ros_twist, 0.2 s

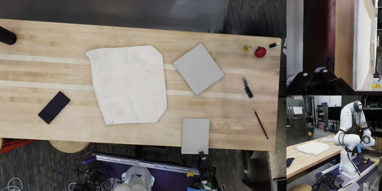R 198 -294 4, 86 36 -37, 38 4 92, 65. Camera 456 54 939, 0 -3 -100, 12 -99 3

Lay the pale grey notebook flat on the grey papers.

twist: {linear: {x: 0.030, y: 0.009, z: 0.002}, angular: {x: -0.01, y: 0.02, z: 0.00}}
gripper: {position: 0.065}
